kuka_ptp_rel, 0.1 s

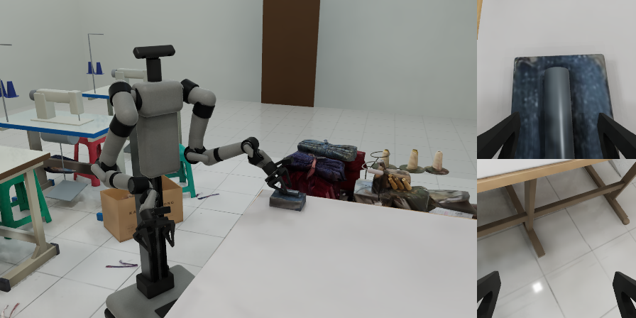R joints 28 23 7 -134 4 51 -2, 486 -280 150, 76 -10 -64, 3 -98 18, 89. L joints 22 -4 20 -135 -1 68 2, 478 349 180, 63 31 -71, 43 -90 -1, 61. Torso joints 680. Base. Camera 1608 -899 922, -71 61 -34, 65 76 0

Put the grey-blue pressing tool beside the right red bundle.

L: PTP_REL {A1 0.02, A2 -0.01, A3 0.00, A4 0.59, A5 -0.02, A6 -0.70, A7 -0.07}
